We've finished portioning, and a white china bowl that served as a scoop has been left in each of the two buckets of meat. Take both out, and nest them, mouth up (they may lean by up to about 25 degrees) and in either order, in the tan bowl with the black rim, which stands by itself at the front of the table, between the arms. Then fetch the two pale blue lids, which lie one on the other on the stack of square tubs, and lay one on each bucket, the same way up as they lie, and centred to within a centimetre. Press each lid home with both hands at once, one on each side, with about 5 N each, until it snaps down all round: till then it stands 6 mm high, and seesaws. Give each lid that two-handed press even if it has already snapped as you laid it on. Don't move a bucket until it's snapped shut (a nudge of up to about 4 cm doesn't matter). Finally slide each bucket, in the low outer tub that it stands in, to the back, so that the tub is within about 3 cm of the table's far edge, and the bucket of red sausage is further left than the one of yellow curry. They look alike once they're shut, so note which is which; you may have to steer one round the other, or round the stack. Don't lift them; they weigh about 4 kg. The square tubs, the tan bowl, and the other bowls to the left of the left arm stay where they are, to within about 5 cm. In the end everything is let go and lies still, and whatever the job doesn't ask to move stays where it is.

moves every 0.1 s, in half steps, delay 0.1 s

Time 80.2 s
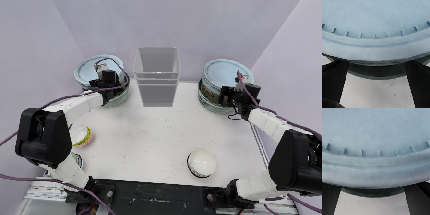C554 R596646368505551586600504492086 L422641380454543578587504549085

R508348564555492488500 L484398583548502495500
R508348564555492490500 L485398577548502493500
R508348564555492488500 L487398573548502493500
R508348564555492488500 L487398573548502493500
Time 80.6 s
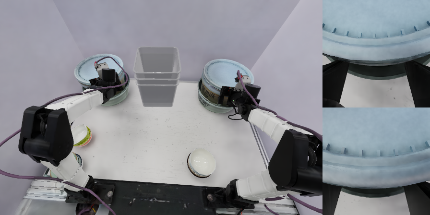C554 R596646368505551586600504492086 L422641381454543578587504549085

R506348564555492488500 L487398573548502493500
R508348564555492488500 L487398573548502493500
R508348564555492488500 L487398573548502493500
R508348564555492488500 L487398573548502493500
R506348564555492488500 L487398573548502493500
R504426532528496494500 L493450537524500496500
R500502500500500500500 L500500500500500500500
R501490488 L505490490
R502478476 L511478479
R500448444 L523452454
R496418416 L539422433506500500500
R493400406506500500500 L545404429510500497500
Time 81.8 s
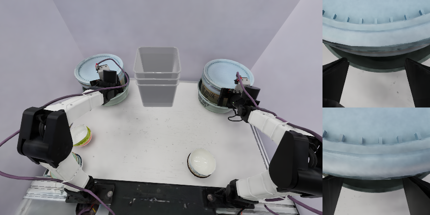C554 R595645362505553585600504492086 L425640375454546576587507548085

R496404410506500500500 L539406433512498497500
R501442428 L520440448508494497500
R502482440492500503500 L507470463502494500500
R501504458490498503500 L501492480
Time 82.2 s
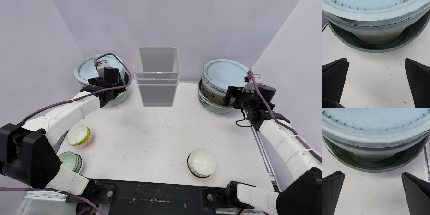C554 R594631353506547588600503492086 L431627367455543578588504548085

R500506470492498501500 L497496490
R503496480 L496490496504496498500
R503488484 L498488500506498498500
R503486486 L498486502508498497500
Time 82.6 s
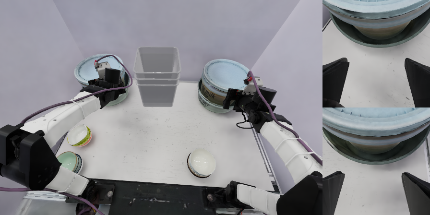C554 R594633351505550586600504492086 L431629365454544577587507549085

R503486486 L498484504508498497500
R503484488 L500484504508500497500
R503488492 L500486506508500497500
R500496496 L502490506
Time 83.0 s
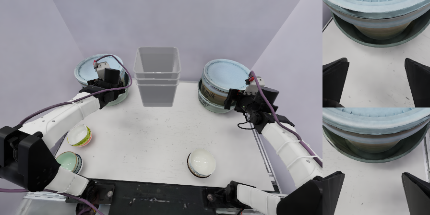C554 R594631350505549587600503492086 L430627365453543577587505550085

L500496506
L500500504
hold
hold
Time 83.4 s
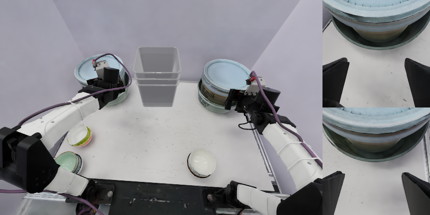C554 R594631349505550587600503492086 L431626365454542578587503550085

hold
hold
hold
hold
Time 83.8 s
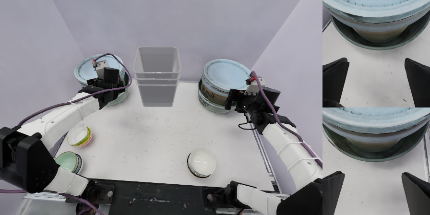C554 R594631349505550587600503492086 L431626365454542578587503550085

hold
hold
hold
hold
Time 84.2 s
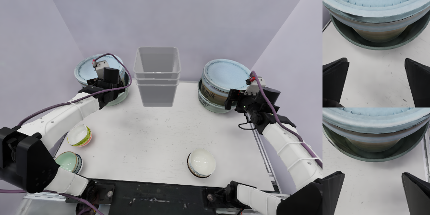C554 R594631349505550587600503492086 L431626365454542578587503550085

hold
hold
hold
hold
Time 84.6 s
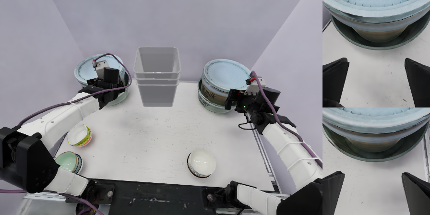C554 R594631349505550587600503492086 L431626365454542578587503550085

done
